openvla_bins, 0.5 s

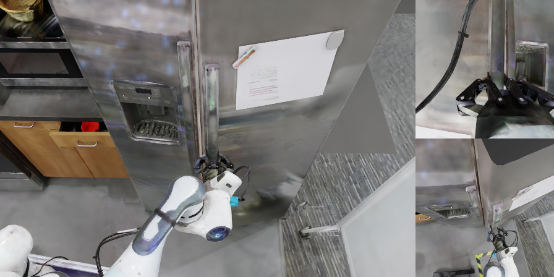R 16 52 1197, -4 -62 78, -100 4 -2, 36. Camera 1327, 0 -53 -85

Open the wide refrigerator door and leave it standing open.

146 162 106 128 119 113 0
